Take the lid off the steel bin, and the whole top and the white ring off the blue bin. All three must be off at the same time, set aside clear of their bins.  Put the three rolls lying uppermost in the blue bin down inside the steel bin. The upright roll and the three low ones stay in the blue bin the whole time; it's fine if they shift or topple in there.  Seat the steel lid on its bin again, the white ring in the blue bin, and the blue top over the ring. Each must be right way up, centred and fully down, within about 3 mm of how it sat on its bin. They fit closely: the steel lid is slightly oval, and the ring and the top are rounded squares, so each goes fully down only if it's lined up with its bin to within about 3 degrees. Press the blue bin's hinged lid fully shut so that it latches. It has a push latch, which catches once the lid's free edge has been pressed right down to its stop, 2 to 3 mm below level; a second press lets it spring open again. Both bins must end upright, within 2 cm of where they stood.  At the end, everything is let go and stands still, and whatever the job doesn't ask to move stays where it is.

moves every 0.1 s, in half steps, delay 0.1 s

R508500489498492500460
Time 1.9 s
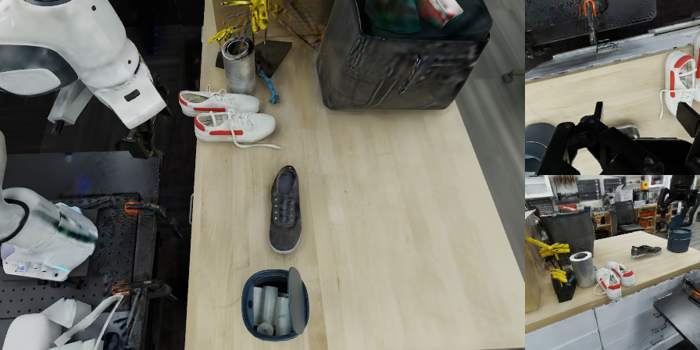C563 R448643343504599510516490598087e331554303

R519500477496486501460
R541498446492468501460
R563496420488452502464
R586494397484438502474
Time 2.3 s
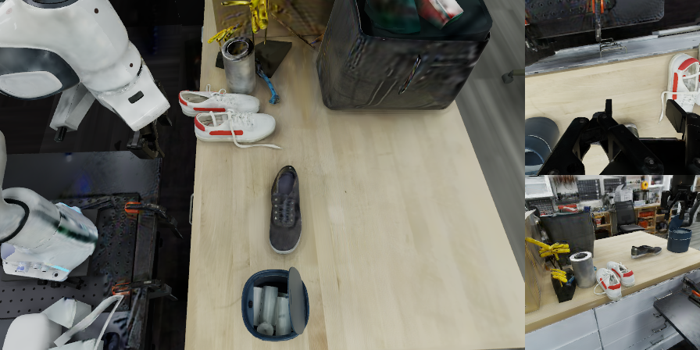C563 R449643339504600507507492599062e333553303

R602494382482430503483
R611494377480426501491
R615496374480422499500
R615496372479420497500
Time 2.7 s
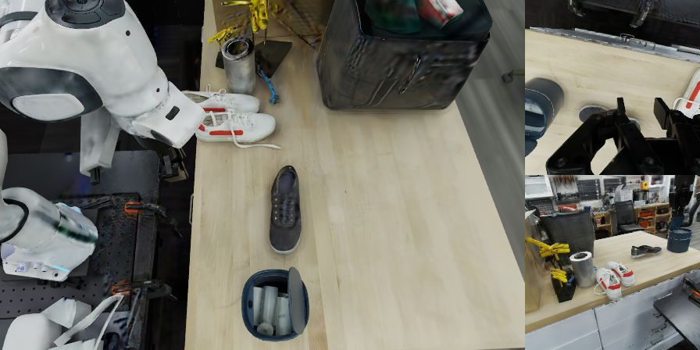C563 R461643323504600500473501596040e343548302

R613494372479420495500
R613494371481420493500
R613492371482420490500
R613492371482420488500
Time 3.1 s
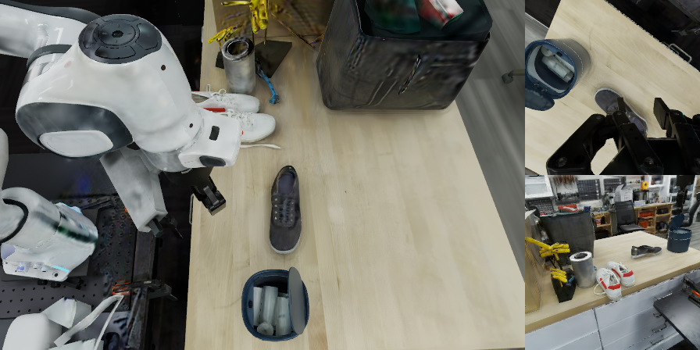C563 R476642305510599493438511577040e354544301

R612492369482420488500
R610494369484420486500
R612494369486420484500
R608494377488424484500
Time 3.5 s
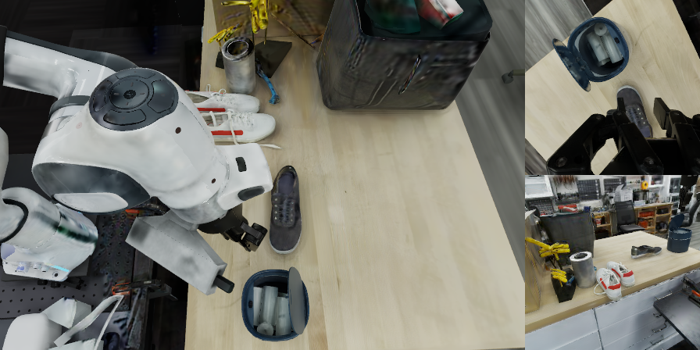C563 R490641286520598492414522546040e363542299

R601494388490428485500
R585494417494444487500
R572494439495456491500
R552494466495472495500
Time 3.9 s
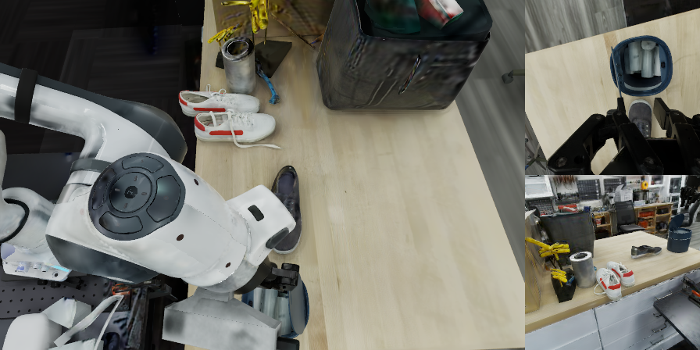C563 R502641270529596497406530515040e372542296

R536494485497484496500
R525494494499492496500
R518494497
R516494496
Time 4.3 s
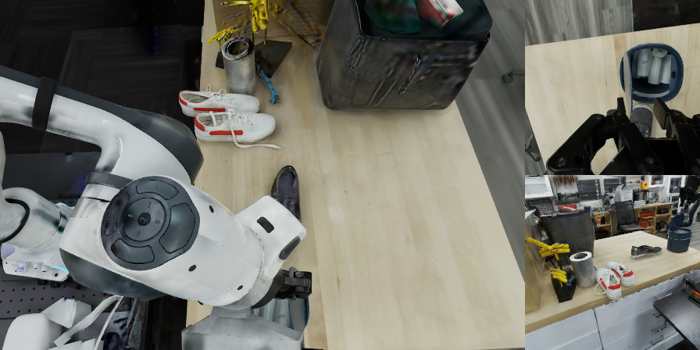C563 R505641267531595498405531507040e377542296

R514494496
R512494496
R510498497
R506500499
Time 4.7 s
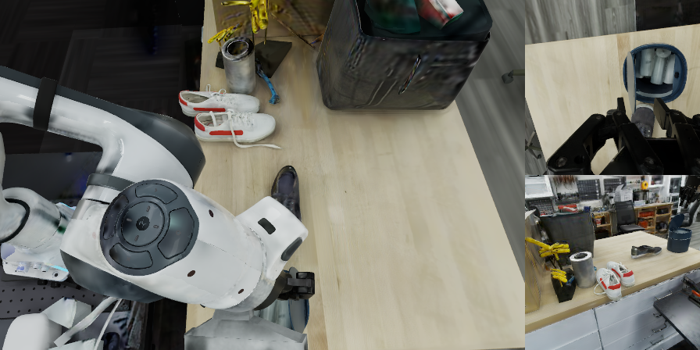C563 R507641267532595498405532506040e377542296

hold
hold
hold
hold
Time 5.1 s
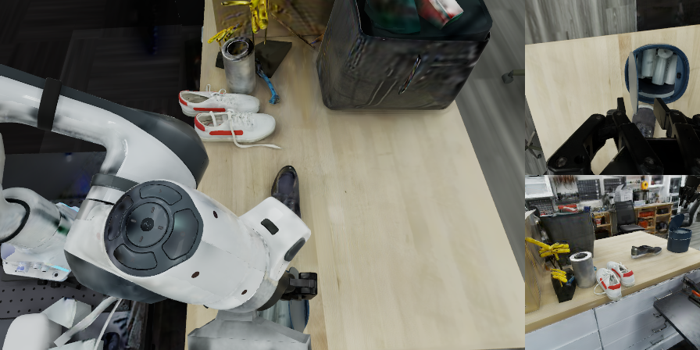C563 R507641267532595498405532505040e378542296

hold
R500512500500496500500
R502526500500492500500
R506552499500490500500
R510574499498490500500
R514582500498492502500
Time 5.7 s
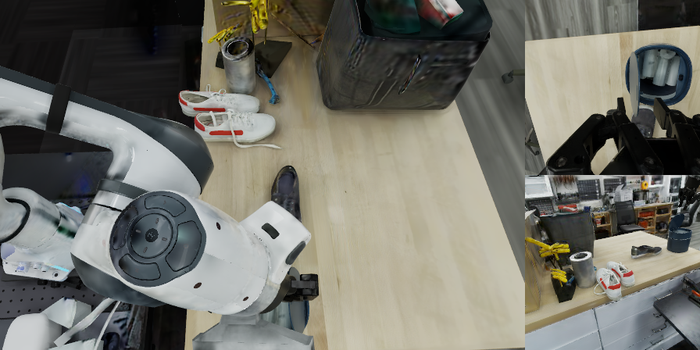C563 R508644267533595500405533502040e381542296

R516580502
R514562502
R510544501
R506530499
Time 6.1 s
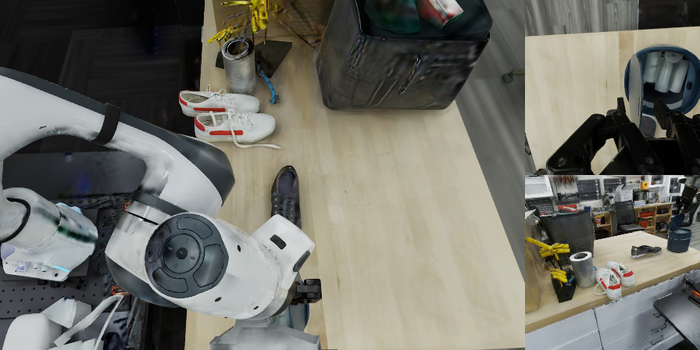C563 R511655267532595500405532500040e389542298

R506520499
R504512499
R502506500
hold
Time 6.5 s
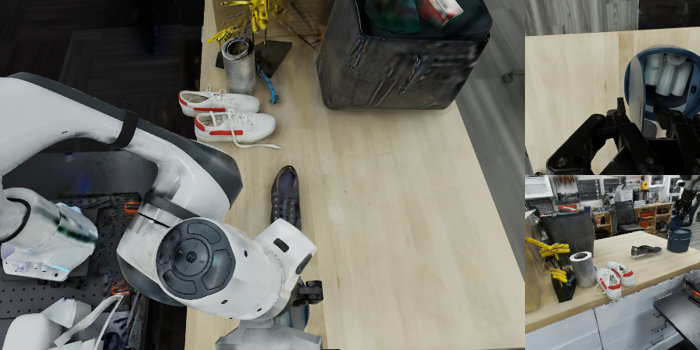C563 R512658267532595500405532500040e392543299

hold
hold
R498502502500500500460
R498502502500500500460
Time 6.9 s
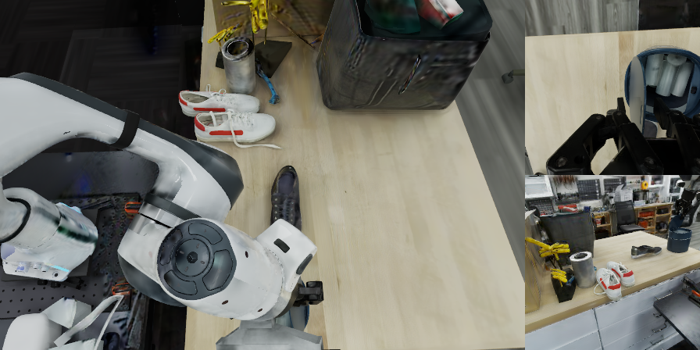C563 R512658266532595500405532499039e393543299

R498502502500500500463
R498502500500500500472
R498502500500500500481
R498500500500500500490
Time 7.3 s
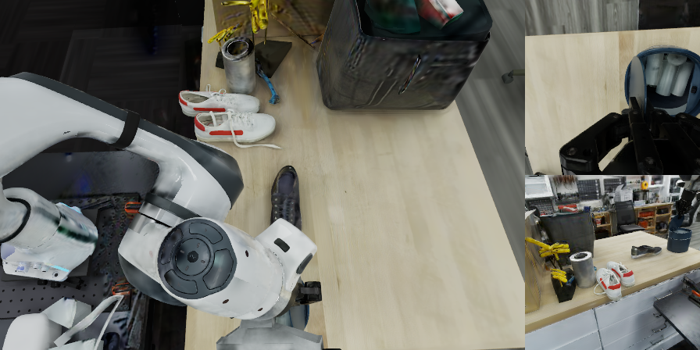C563 R512658267532595500405532499007e393543299

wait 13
R498492500
R498484500
R498474500
R498466500
R498458500
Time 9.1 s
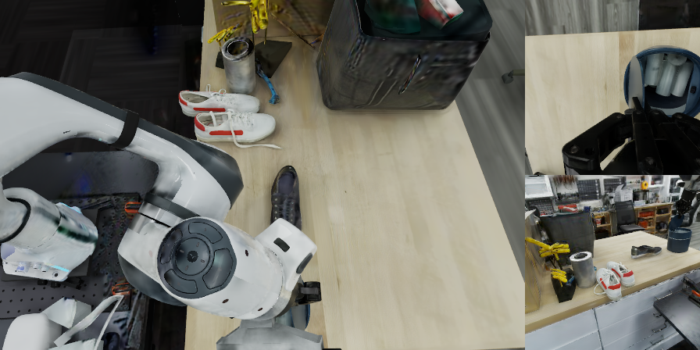C563 R512658267532595500405532499004e392543299

R498454500
R496446501
R496438501
R496436499
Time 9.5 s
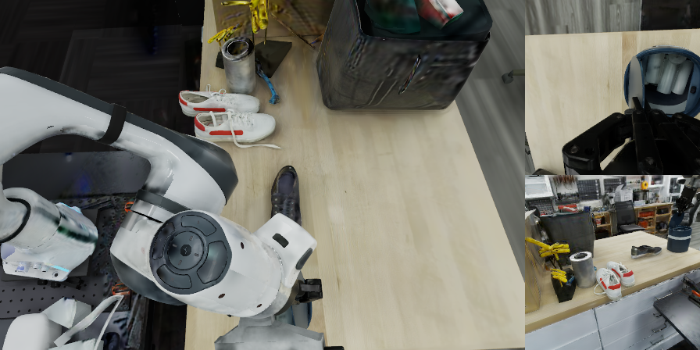C563 R512653267533594500406533498004e389542298

R496436499
R495450497
R493466497
R493478497
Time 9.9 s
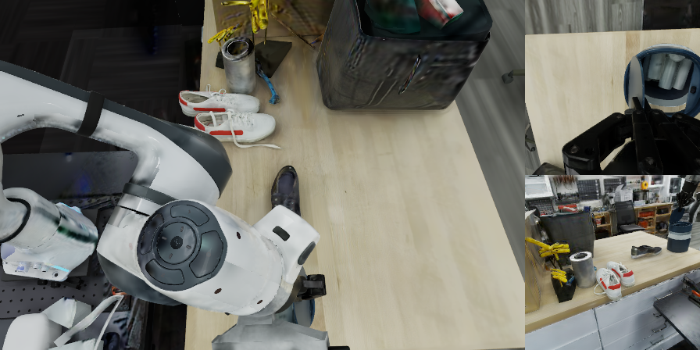C563 R512647267534594500406534498004e386542297

R493486495
R493488495
R495486495
R497486496
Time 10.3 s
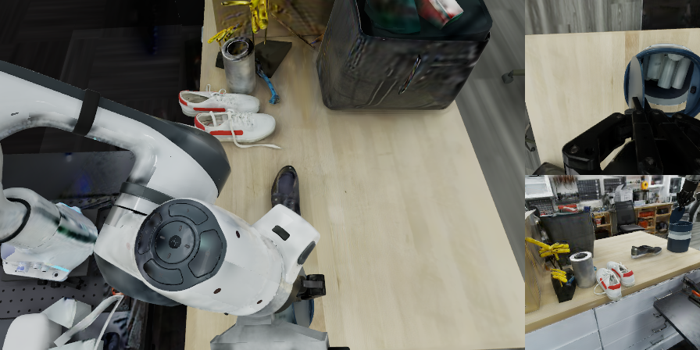C563 R512646267533594500406533498004e385542297

R498488498
R500494500
hold
hold
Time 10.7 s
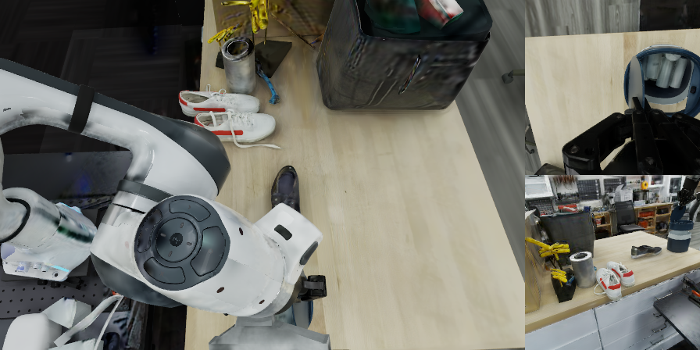C563 R512644266532595500405532499004e384542297

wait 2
R510502515
R518502528
R543502558
R565502584
R589504610
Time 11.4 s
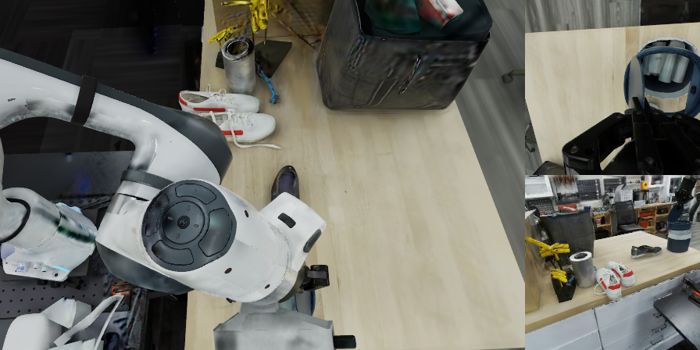C563 R514643272532595500405532499004e385542298

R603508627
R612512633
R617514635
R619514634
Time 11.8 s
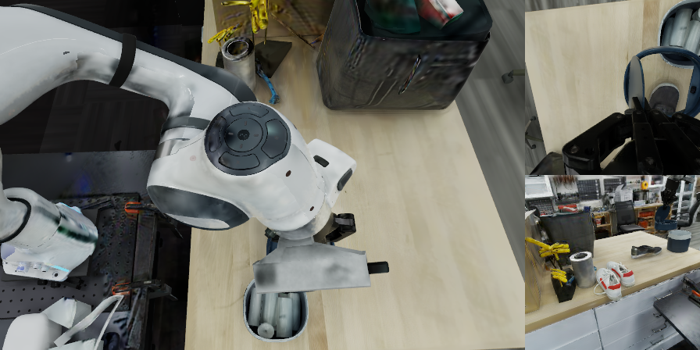C563 R526642291532595500405532498004e393543303

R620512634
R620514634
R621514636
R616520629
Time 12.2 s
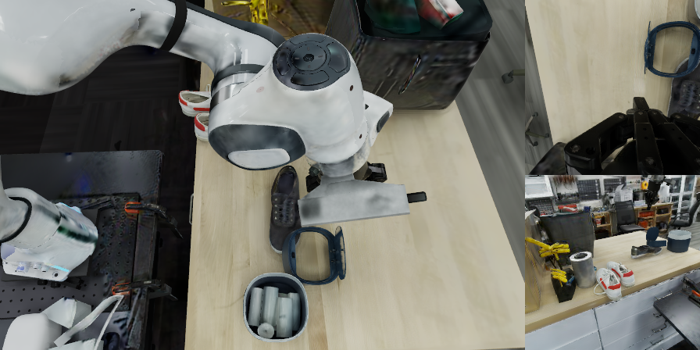C563 R540642311532595500405532498000e405546310

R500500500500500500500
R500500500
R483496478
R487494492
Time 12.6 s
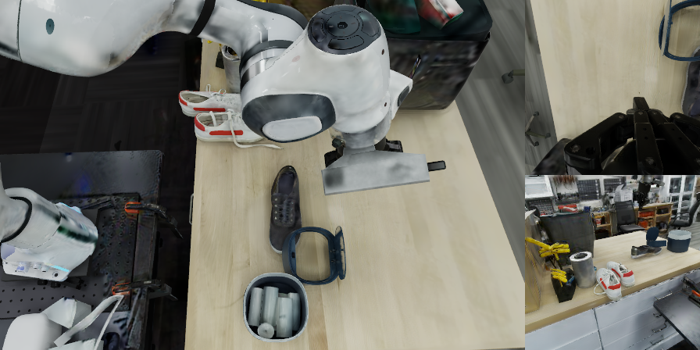C563 R547642319532595499405532500000e412550314

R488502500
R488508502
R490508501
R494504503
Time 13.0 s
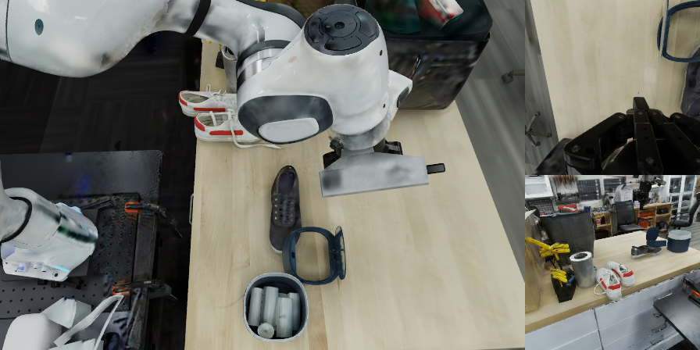C563 R546641318532595500405532500000e410549313

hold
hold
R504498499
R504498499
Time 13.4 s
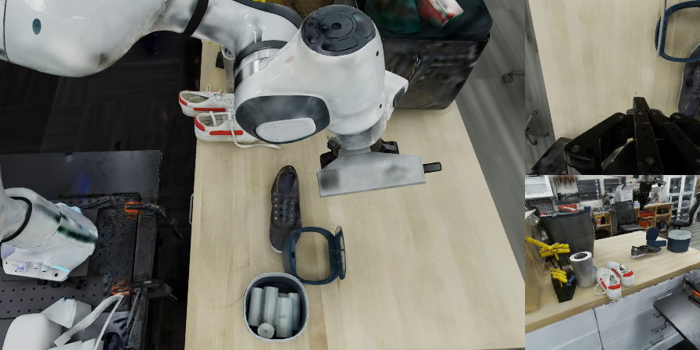C563 R545642319531595500405531498000e410549313

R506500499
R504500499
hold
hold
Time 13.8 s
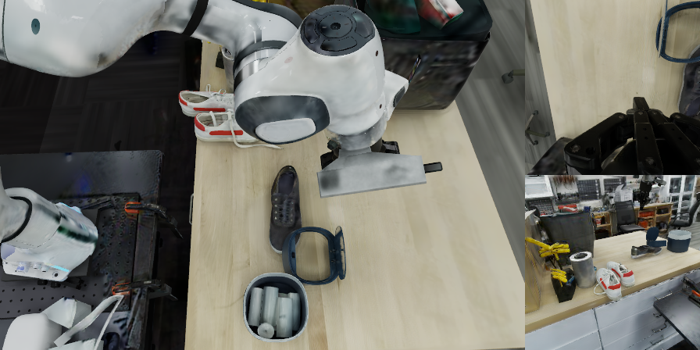C563 R545642318532595500405532498000e410549313

hold
R498510488503500504540
R495520477505500507540
R489542449508500515537
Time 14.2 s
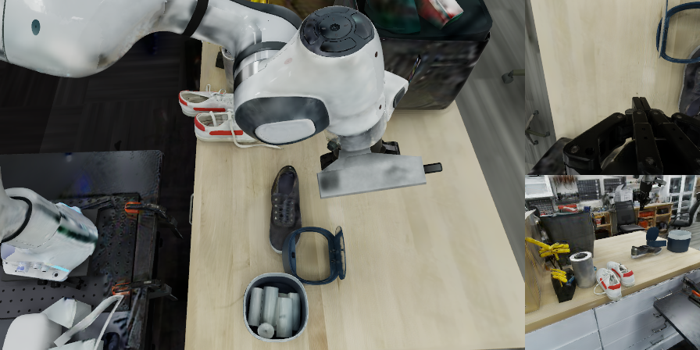C563 R545642318532595500405532498007e410549313

R481560426511498521529
R478576406514498526520
R479584398516496530512
R482584402516496530500
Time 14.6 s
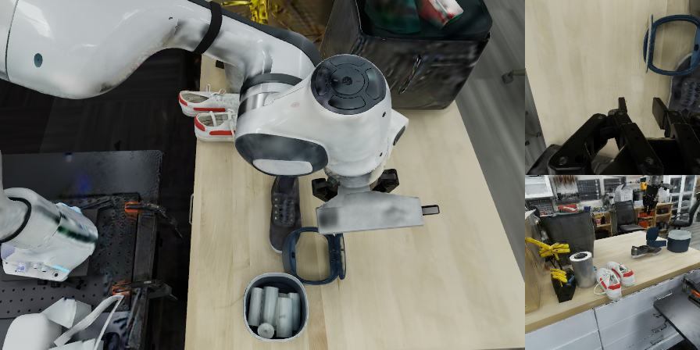C563 R541650307524597505403524499039e413550311

R488580407516494530500
R498564432514494524500
R505550451513494520500
R513530480510496513500
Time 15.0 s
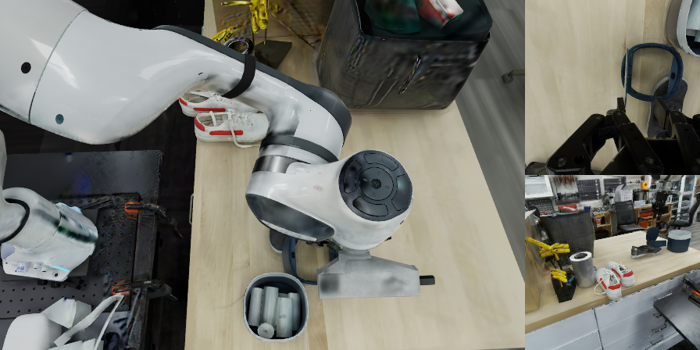C563 R536660291511599511401511498040e419553308

R516516500507498509500
R516506510505498505500
R514504512505498505500
R511502508505500505500
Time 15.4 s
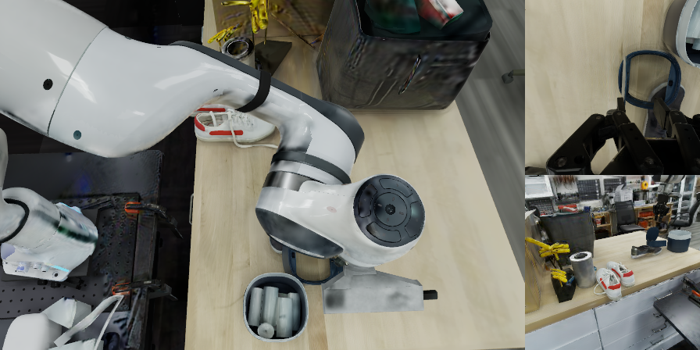C563 R536663289508599512400509497040e422555307

R511504505505500505500
R510504503
R508504501
R506504501
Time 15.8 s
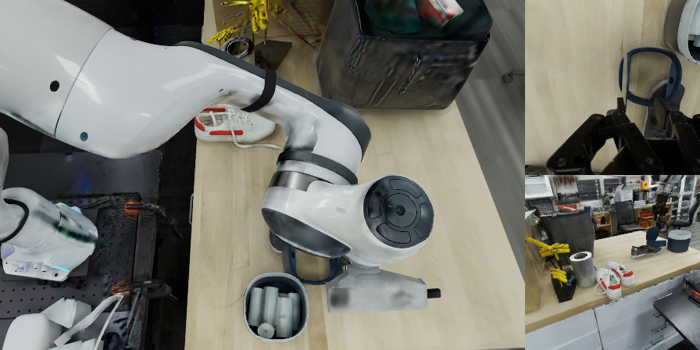C563 R537663290507599514400507497040e423556306

hold
hold
hold
R496498501
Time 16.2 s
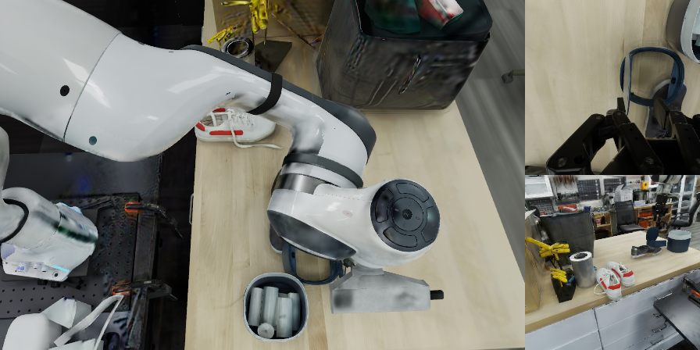C563 R538664290506599515400507497040e425557306

R496498501
R496498501
R496498501
R496498501
R496498501
R496498501
R496498501
R496498501
R496498501
R496498501
R496498501
R496498501
R496498501
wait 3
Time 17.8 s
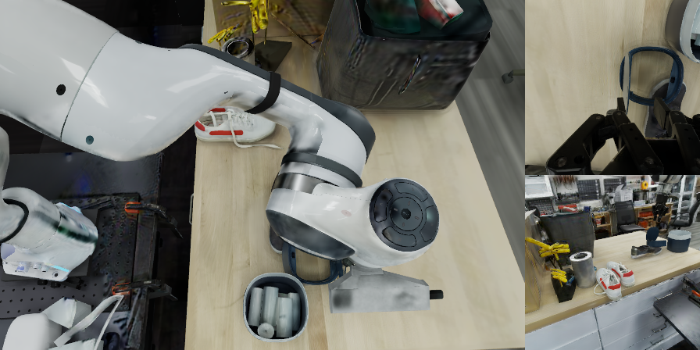C563 R538663290506599515400507497040e424557306

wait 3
R505516503
R507530507
R510550513498500502500
R518566516
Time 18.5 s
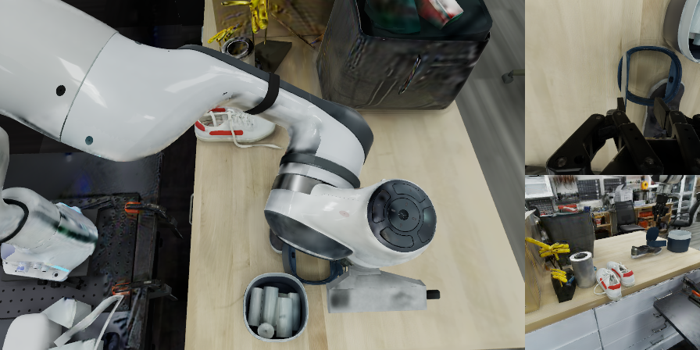C563 R537664291505599515400506497040e425557306

R524578513
R526584510
R523572507
R521556503
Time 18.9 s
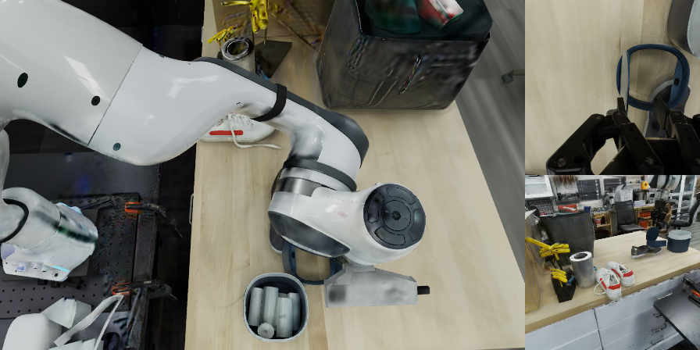C563 R537673293504599515400504497040e428560307

R520542501
R520532499
R518524497
R518520497
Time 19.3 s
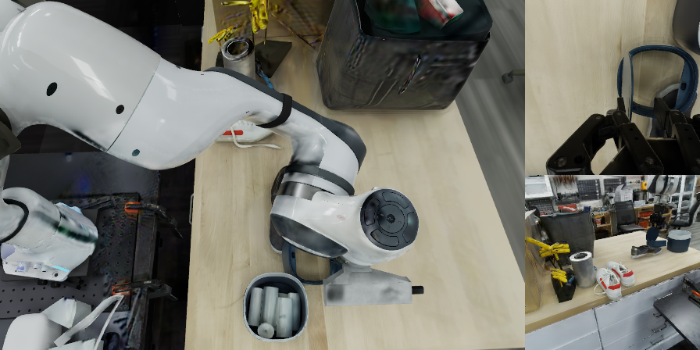C563 R537678294503599514400504497040e430562307

R518516497
R518514497
R518514497
R518514497
R514514498
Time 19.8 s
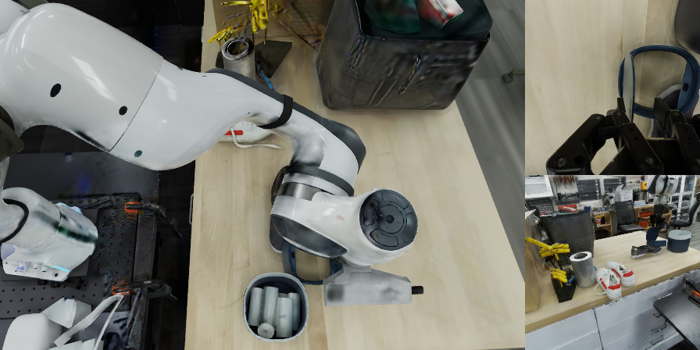C563 R538679294504599514400504498040e430562308

R512510496
R510504497
R508498497
R506496499
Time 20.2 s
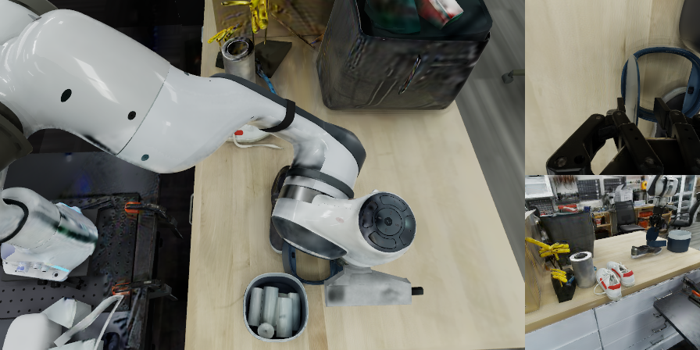C563 R539681294505599514400505498040e432563307

R502496500
hold
hold
hold
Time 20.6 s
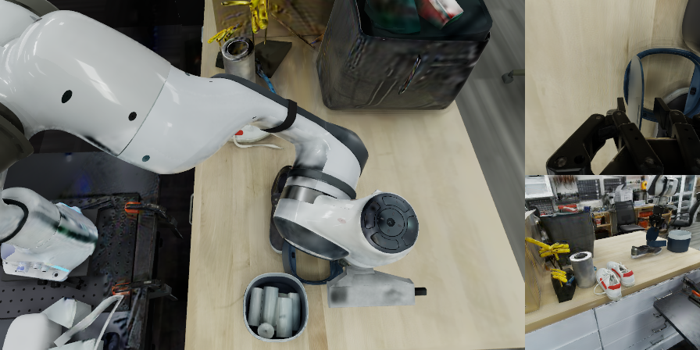C563 R540681293506599514400506497040e432563307

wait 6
R498500500500500502460
R498500500500500500460
R500500500500500500463
R500498500500500500472
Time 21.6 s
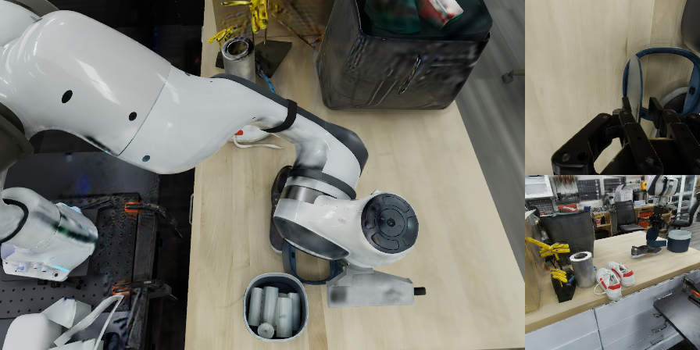C563 R540681293505599514400505497024e432563307

R500498500500500500481
R500498500500500500490
hold
hold
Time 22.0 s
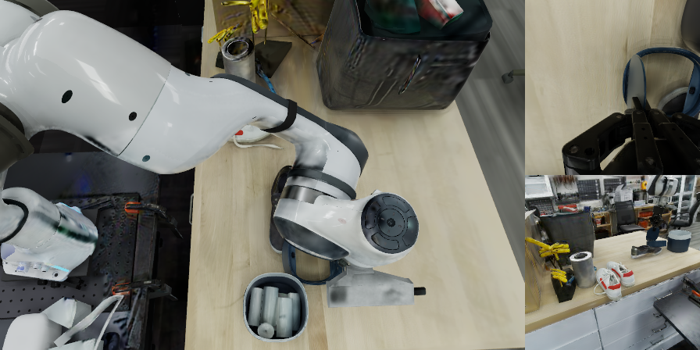C563 R540681294505599514400505497004e432563307

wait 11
R502490500
R504478501
R506468501
R506460501
R501448508493502491497
R498438512489504481497
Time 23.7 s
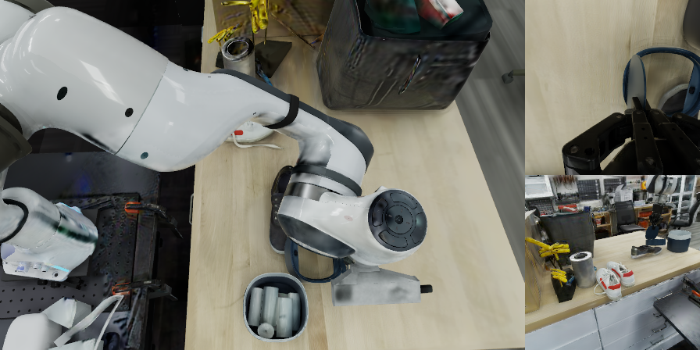C563 R541677294506599515400506496004e431562307

R491428523482506470497
R485424535478506461497
R475430536478506463497
R466438533483504466497
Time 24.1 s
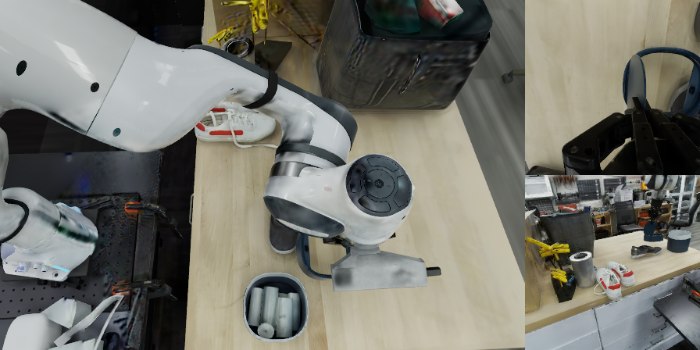C563 R545667297519598508402520496004e425557309

R466460519489504477497
R469478507492504485497
R475490498495504491497
R483496494495504495497
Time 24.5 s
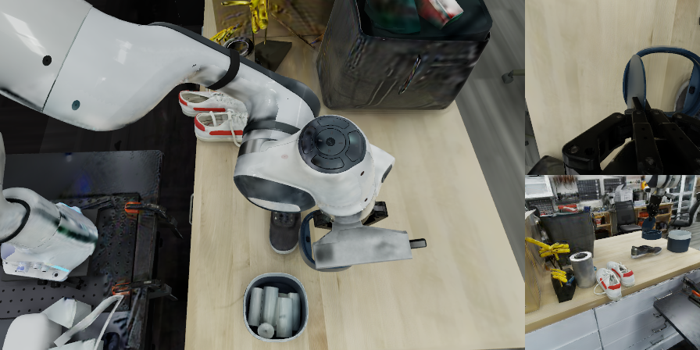C563 R542661301529596503405530496004e417552310

R487498496495504495497
R490496497495504495497
R490496501
R492496503
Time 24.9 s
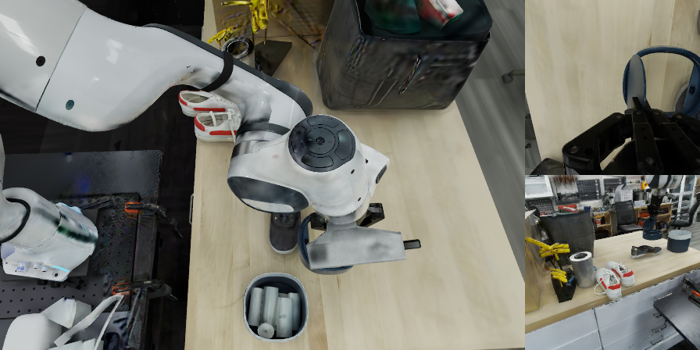C563 R541662300531595501405531496004e415551310

R496496501
R500496498
hold
hold
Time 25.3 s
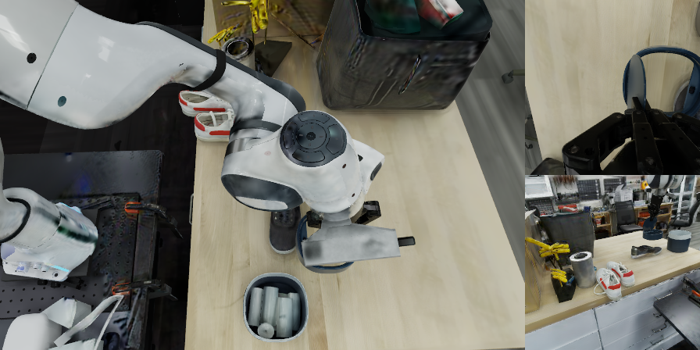C563 R540661300532595501405532497004e414550310

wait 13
R510502517
R519502534
R536500570
R551498600
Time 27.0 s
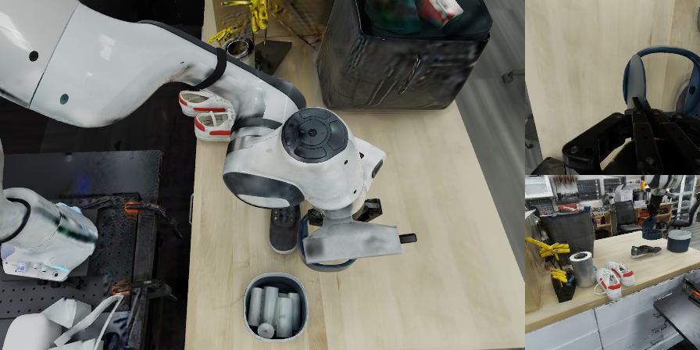C563 R541661302532595501405532497004e415551311

R560498621500498502497
R565500630
R563514616
R561528600
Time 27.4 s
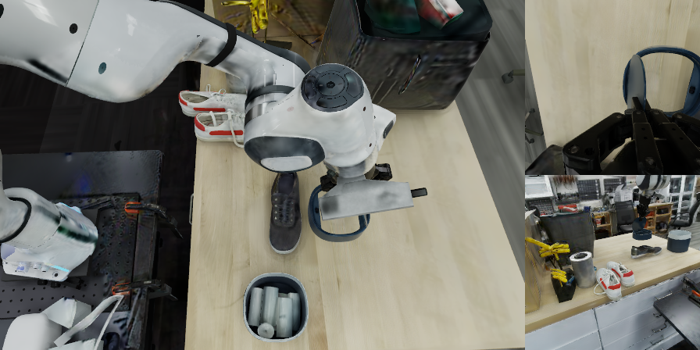C563 R549660320533594501406533495004e419554316

R546566566
R532598538
R520604513
R517596504
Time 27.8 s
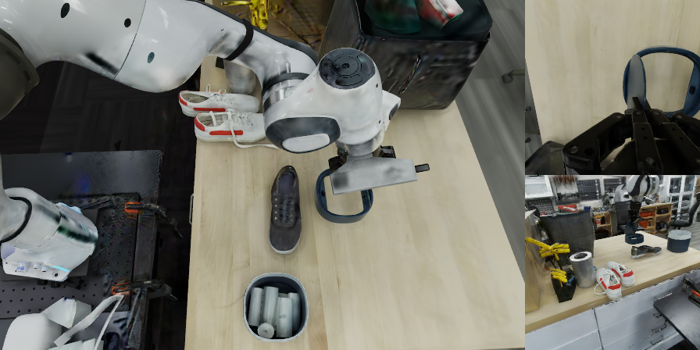C563 R554668331531595501405531495004e426560321

R516570500
R514546500
R512530502506502497497
R511522505506502497497
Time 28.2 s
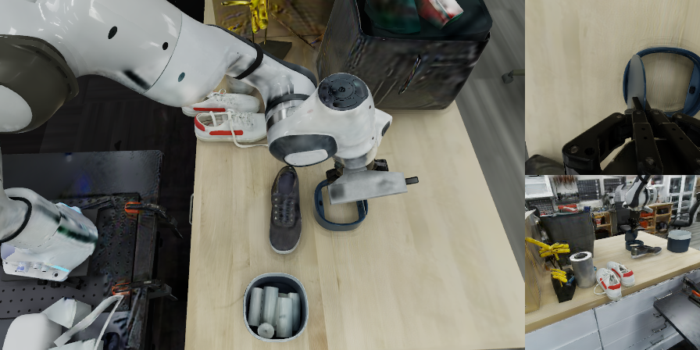C563 R555680331531595499405531494004e431565323

R509514505506502497497
R509508505506502497497
R507504505506502497497
R507504503506502499497
